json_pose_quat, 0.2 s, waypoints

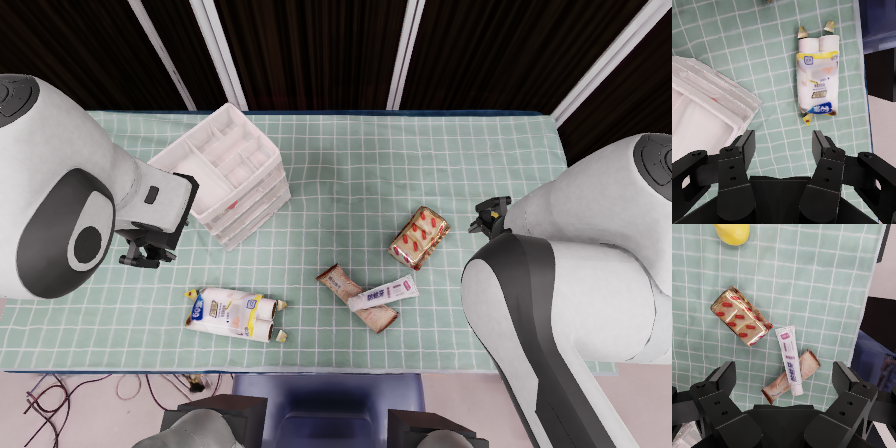R 353 -229 319, 8 5 -100, -98 -19 -9, 85. L 348 263 320, 2 -1 -100, -99 13 -2, 50. Camera 178 -7 869, 36 2 -93, 8 -100 1
{"right": {"position": [0.353, -0.229, 0.319], "rotation": [0.046, -0.771, 0.635, -0.014], "gripper": 0.085}, "left": {"position": [0.348, 0.263, 0.320], "rotation": [0.005, -0.658, 0.753, -0.008], "gripper": 0.050}}

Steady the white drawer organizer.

{"right": {"position": [0.395, -0.175, 0.260], "rotation": [0.120, -0.877, 0.465, -0.008]}, "left": {"position": [0.414, 0.286, 0.293], "rotation": [0.000, -0.524, 0.852, 0.000], "gripper": 0.036}}
